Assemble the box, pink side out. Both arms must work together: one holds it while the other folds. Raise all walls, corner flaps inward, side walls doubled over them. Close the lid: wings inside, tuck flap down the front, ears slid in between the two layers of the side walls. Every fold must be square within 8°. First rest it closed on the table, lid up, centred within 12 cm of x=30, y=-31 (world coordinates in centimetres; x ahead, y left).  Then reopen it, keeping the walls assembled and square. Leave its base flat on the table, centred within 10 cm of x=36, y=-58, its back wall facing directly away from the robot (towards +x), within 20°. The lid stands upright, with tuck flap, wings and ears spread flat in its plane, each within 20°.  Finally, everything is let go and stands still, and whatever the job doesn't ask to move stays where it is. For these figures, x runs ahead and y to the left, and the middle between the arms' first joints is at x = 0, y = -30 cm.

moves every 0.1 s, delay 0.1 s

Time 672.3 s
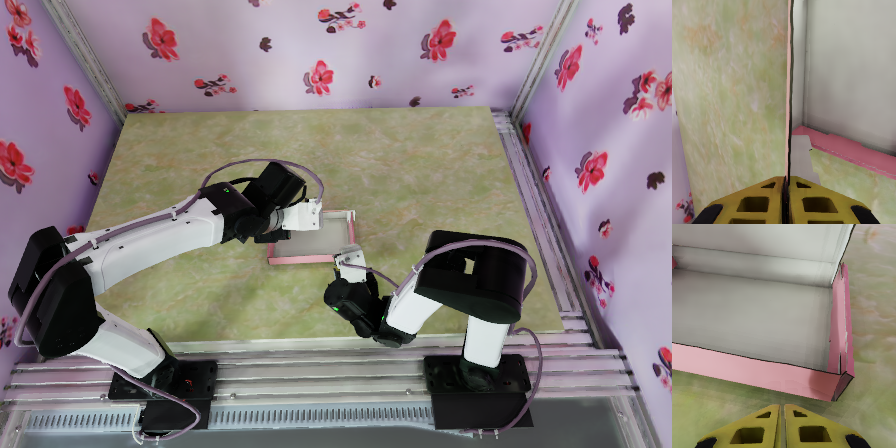C557 R501707355478544587597499525000 L471675370510582557505557418001

R501496501 L506491503484506499499
R501496501 L506492502484506499499
R501496501 L505492502484506499499
R501497502 L505493502483505499499
R501497501 L505493502483505499499
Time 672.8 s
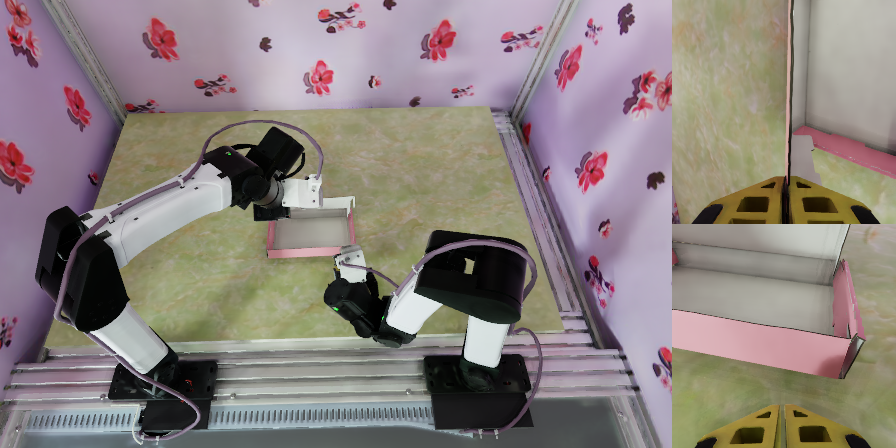C557 R501707355478544587597499525000 L470671377509589544505544410001

R500497501 L505494501483505499499
R500497501 L505495500483505499499
R500497501 L505496499483505498499
R500497501 L504496499482505498499
R499498501 L504497499482505498499
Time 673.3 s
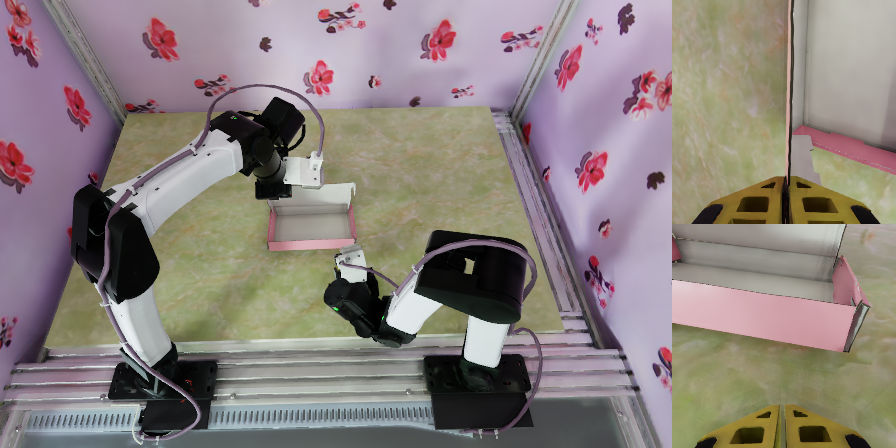C557 R501707356479543588597498524000 L471670384509594533505533406001

R499498501 L504497499482505498499
R499498500 L504498495482505498499
R499498500 L503498492483505498499
R499498500 L503498487486505498499
R499498501 L503498484488504498499
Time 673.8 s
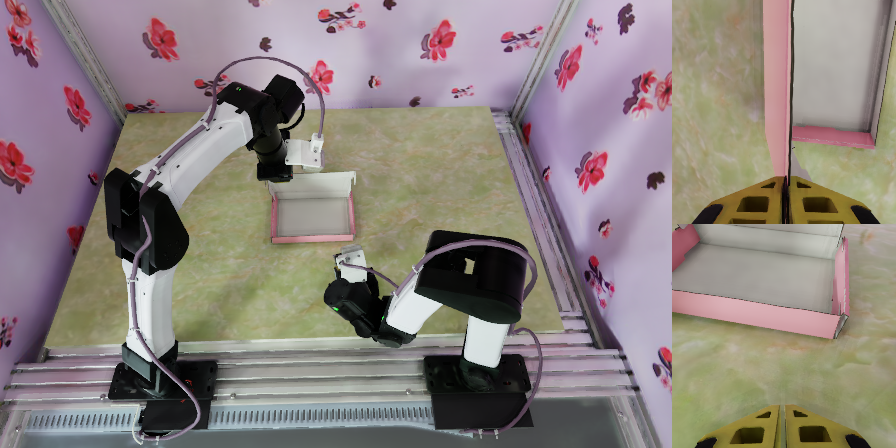C557 R501706356479543588597498524000 L471669391510597521505521402001

L504497483490504498499
L505497485492504497499
L505498487493504497499
L505498487493504497499
L505498487493503497499
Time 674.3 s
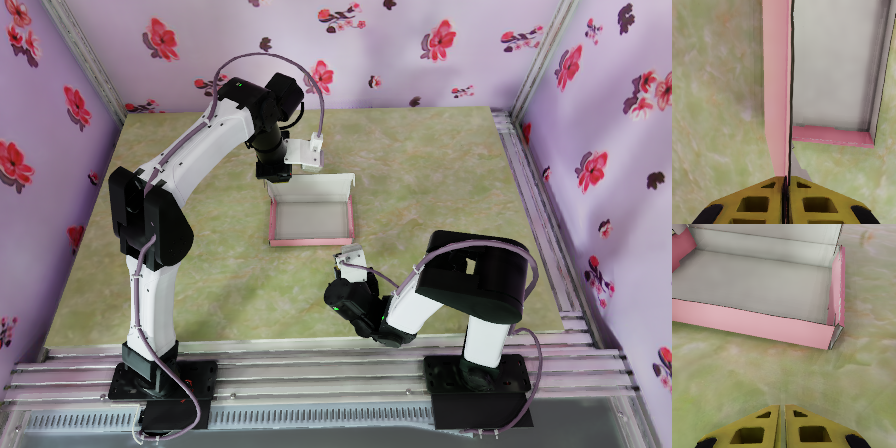C557 R501706356479543588597499524000 L471669389510598517504516401001

L504498489495503498499
L503499492496502498499
L502500495
L502499498
hold
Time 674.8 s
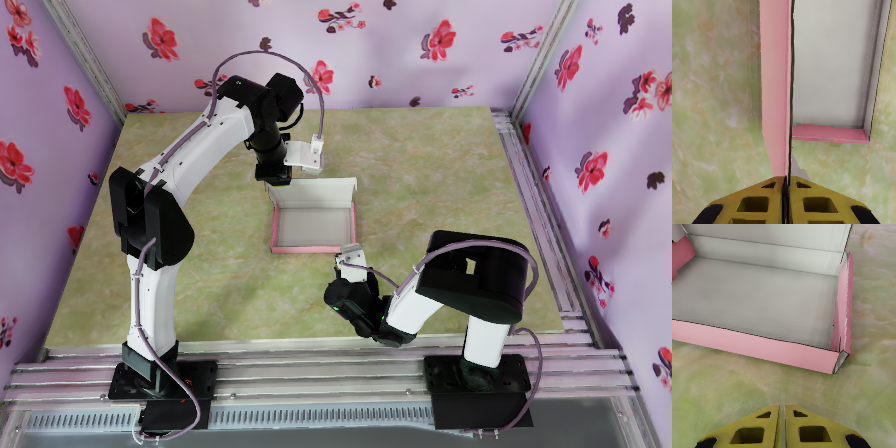C557 R501706356479543588597499524000 L472669387512599511502511401001

hold
hold
hold
R499498500498499500500
R498496500497498499500
R497491499492496498500 L500500500
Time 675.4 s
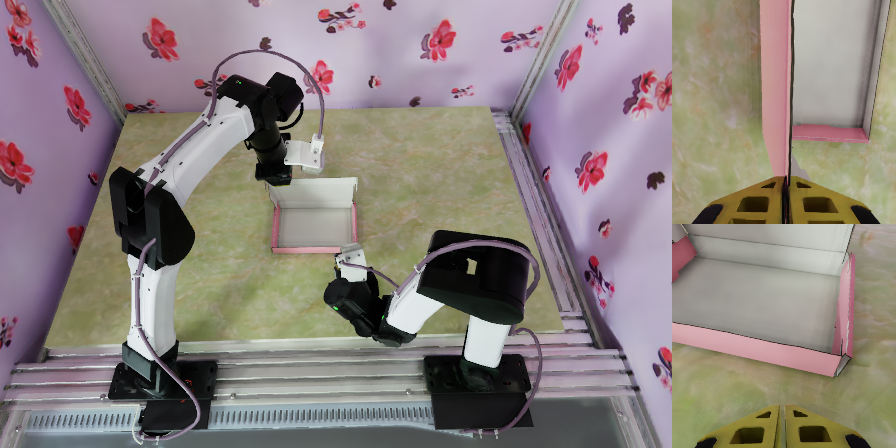C557 R501705356479543588597498524000 L472669387513599511501511401001

R496491497488493496500 L500500500
R496492495484490495500 L499500496
R497497493481489492500 L499501492
R499505490481489491500 L498501486
R499510488483489491500 L497499482
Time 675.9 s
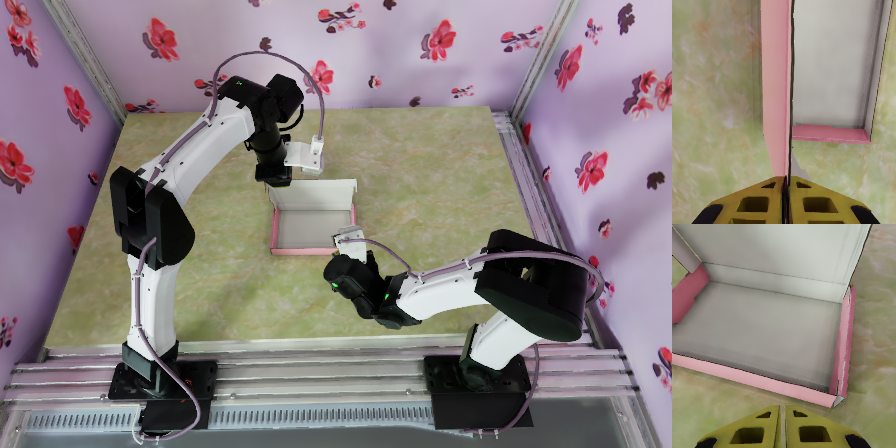C557 R500695358475553581596502529000 L472671385512599508501508400001

R500515487487491492500 L497493481503498500499
R500515489491493493500 L497490482505498500499
R498511492494495496500 L498488483506497499499
R496506495496496498500 L497488483507497499499
R495503496497496499500 L497488484507497499499
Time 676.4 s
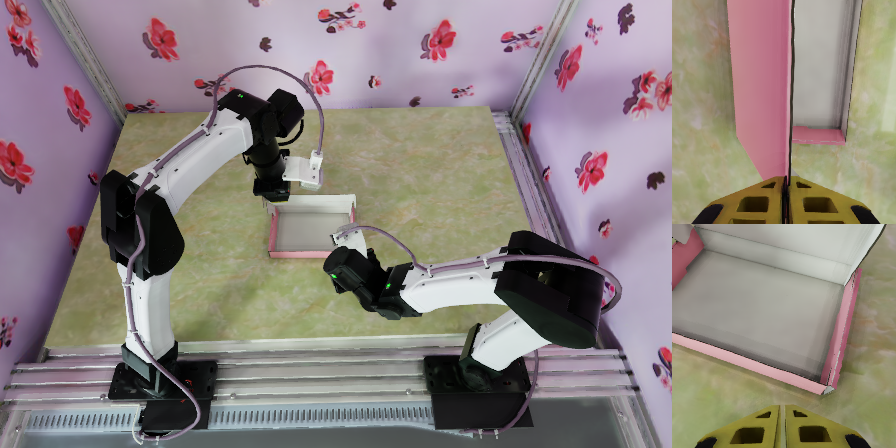C557 R501698356475562575594498533000 L471672377511599505501505400001

R495502497498496500500 L497489485507497499499
R496502498498497500500 L497490489506497499499
R497502499 L497491491506497499499
R498501499 L497493496506498499499
R499501500 L498494498506498500499
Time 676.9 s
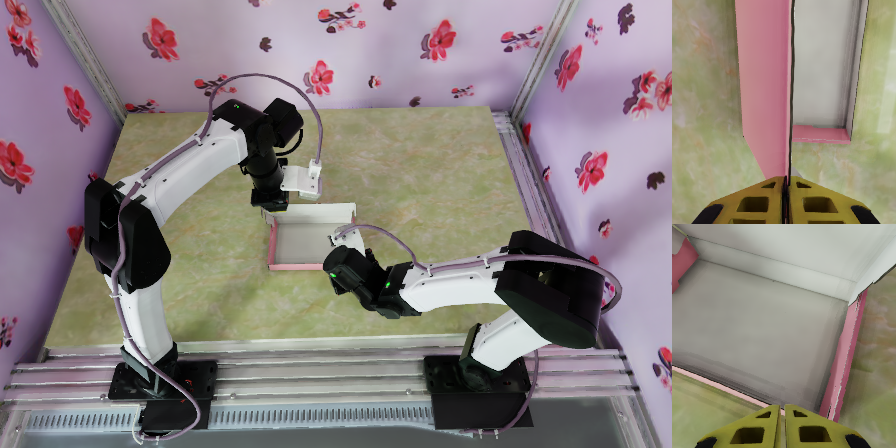C557 R500698355473563572593499536000 L471672372512599506502505400001

L498493500506498500499
L498493500506498500499
L497493500506498500499
L497493500505498500499
L497492500505498500499
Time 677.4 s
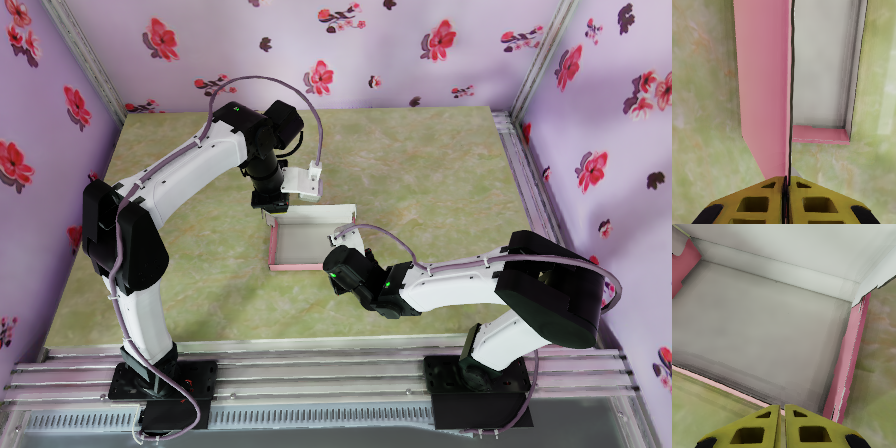C557 R500698355473563572593499536000 L471672371512599506502506400001

L497493501505499500499
L498494501504499500499
L500497501
hold
hold
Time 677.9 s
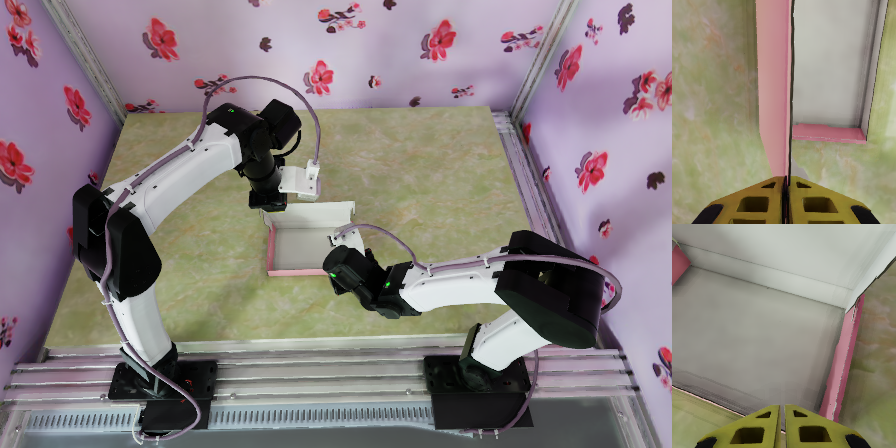C557 R500698355473563572593499536000 L470670371512599511503511401001

hold
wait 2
R499503501
R498504501
R495507503
R492508504
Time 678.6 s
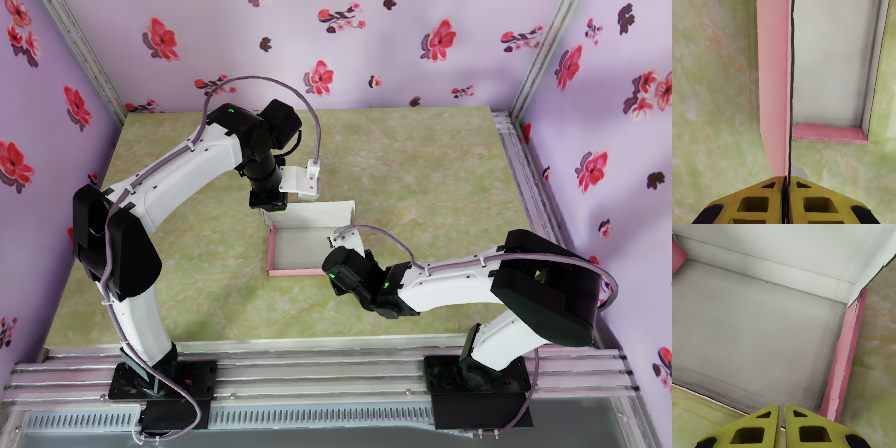C557 R500700355474565572593498536000 L470670371512599512503511401001

R490507505
R489504506502500504500
R490500505503500505500
R491499505503500505500
R493500504502500504500 L500501500499500500514
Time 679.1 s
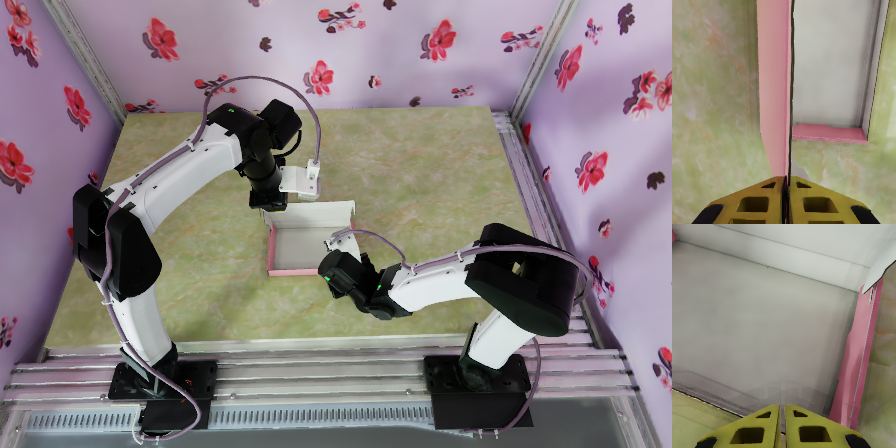C557 R499705355475566571593497536000 L470670371512599512503511401001

R495503503502500503500 L500501500499500500505
R497505502502500503500 L500501502500500500505
R497506501 L499501503
R499506501 L499501505500500500512
R501507499 L499501507500500500509
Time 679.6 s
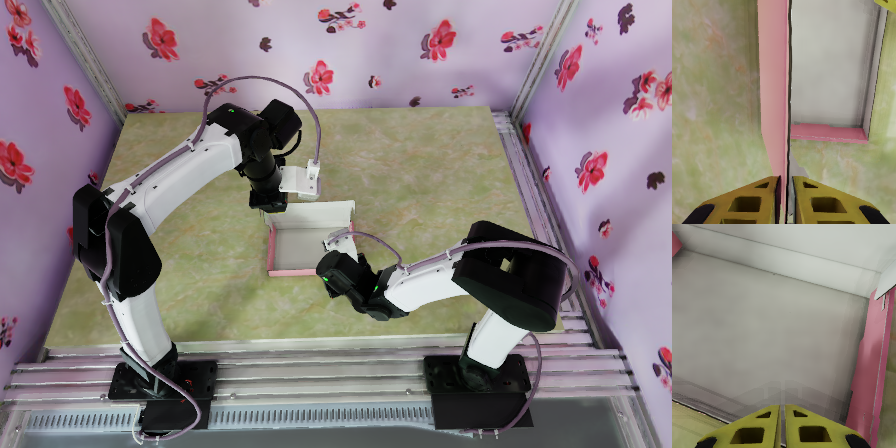C557 R497706356473564572593499536000 L470670371512599512503511401009

R503506498 L500500509500500500513
R505506498 L500500510500501500509
R505506497 L500500512500501500509
R505506497 L499501512499501501505
R505506497 L498501513
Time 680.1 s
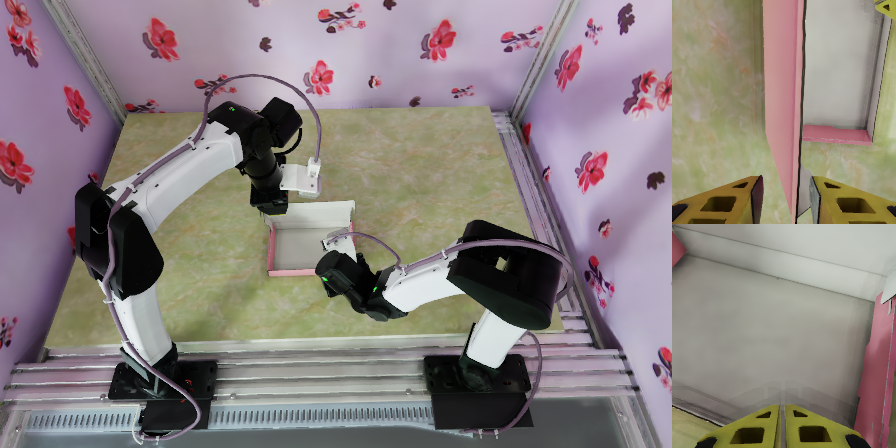C557 R496706357472563573593500536000 L471670373512598512504512401026

R505506497 L498502513
R505506497 L497502512
R505506498499500497500 L497502511
R504506498499500497500 L497502511
R504506498499500497500 L496503510
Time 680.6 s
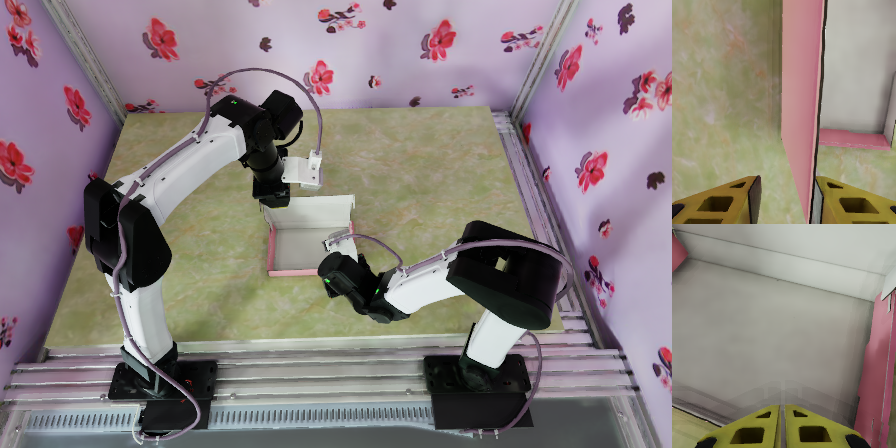C557 R496706357471562573593501536000 L471669378513598514504513401027

R504506498498500497500 L496503510
R504506497498500497500 L496503510
R504505497498500497500 L496503510
R504505497498500497500 L496503509
R504505497498500497500 L496504508
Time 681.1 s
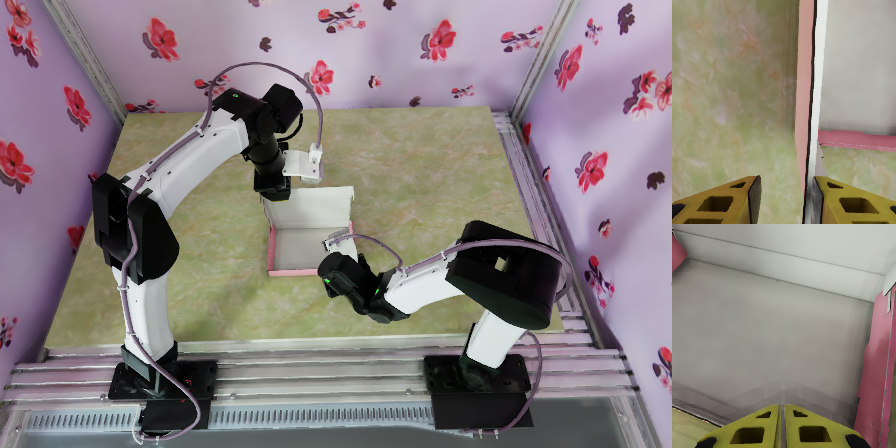C557 R496706357471561573593501536000 L471669382513598514504514401027

R504505498498500497500 L496504508497501501500
R503504498 L496504508497501501500
R503504498 L496504508497501501500
R503504498 L496504508497501501500
R503504498 L496504508497501501500
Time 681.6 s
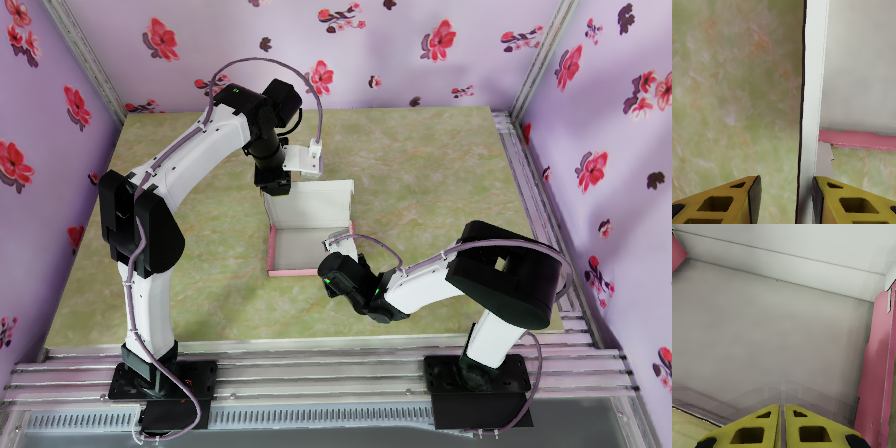C557 R496706357471561573593501536000 L471669385513598515504514401027

R503504498 L496504508497501501500
R503504498 L496504508496501501500
R503504498 L496504506496501501500
R503504498 L496504503496501501500
R503503498 L496505500496501501500
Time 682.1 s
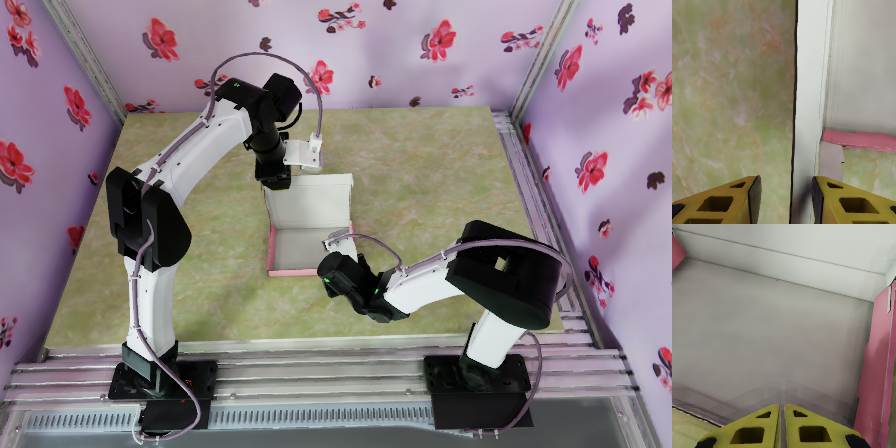C557 R496706357471562573593501536000 L471669389512598515504515401027

R503503498 L496504499496501501500
R503504498 L497504500496501500500
R503504498 L497504500496501500500
R503504498 L498504499497501500500
R503504498 L499503498
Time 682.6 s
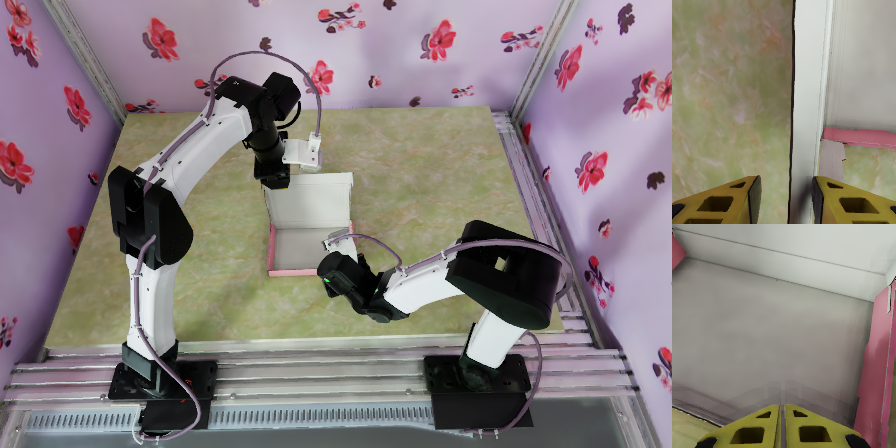C557 R496706357471562573593501536000 L470670389512598514504513401027

R503503498 L500502497
R503504498 L500502498
R503503498 L500502498
R503503498 L500502498
R503503498 L500502499
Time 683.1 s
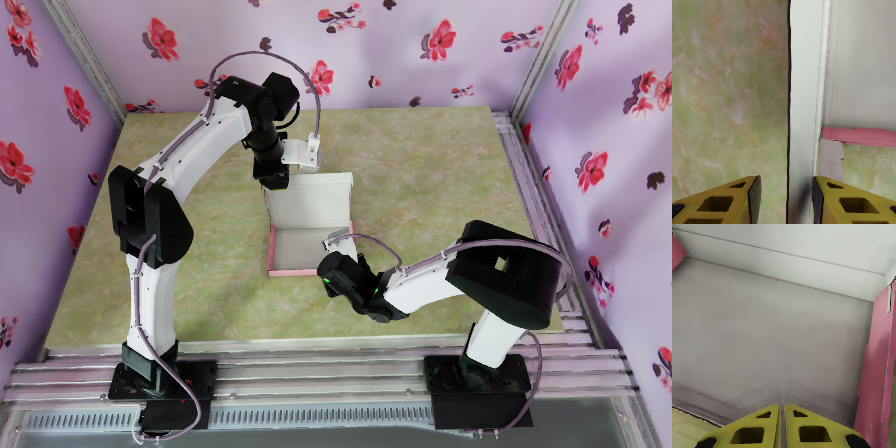C557 R496706357471562573593501536000 L470670389512598513503512401027

R503504498 L500501499
R503503498
R503503498
R503503498
R503503498
R503503498
R503503498
R503502498 L500502498499500499500
R503500498 L500502497
R503496498 L500503495498500496508
R503493498 L500504493497500494508
R503488497 L500506491496501492511
R501483498 L500507491496501492507
R499476497501500503500 L502502497500501491506
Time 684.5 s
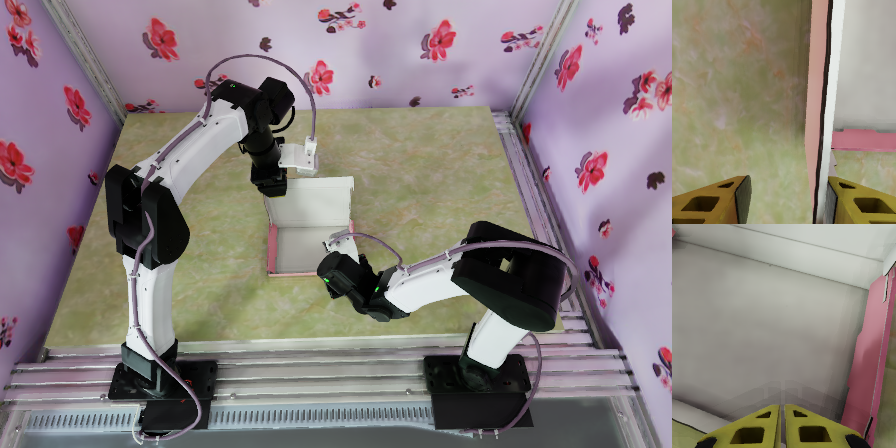C557 R498707356475565572593497536000 L469673386516599505504504400039

R496469497503500505500 L505494502503501489500
R493465498503496506514 L507491505505501487500
R489462498503493507506 L507489506506501487500
R485463501501484507506 L507487507507501487500
R482464504499475506500 L507485507508501488500
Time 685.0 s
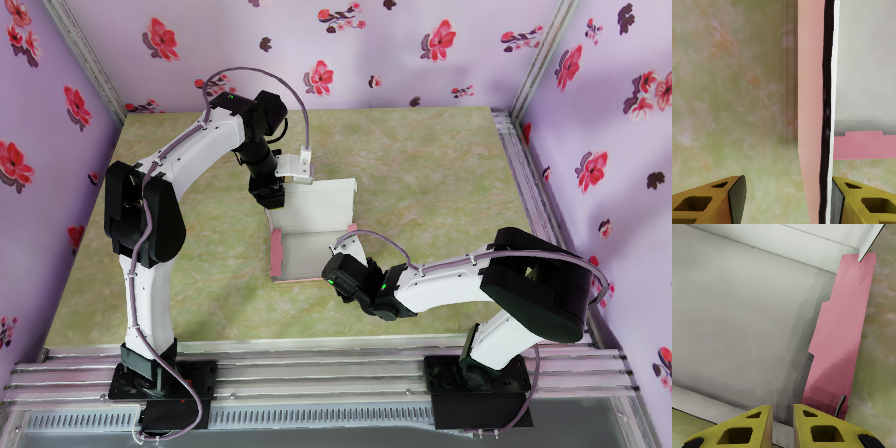C557 R505706350480573565590488541005 L469680384525597497504495400043

R479465508498468506511 L507483507509501490500
R476465508497463505509 L506481507509501492500
R471465507497458505512 L505480508509501494500
R470464507498456504508 L504480507509501495500
R470463508499455505511 L503480507509500495500
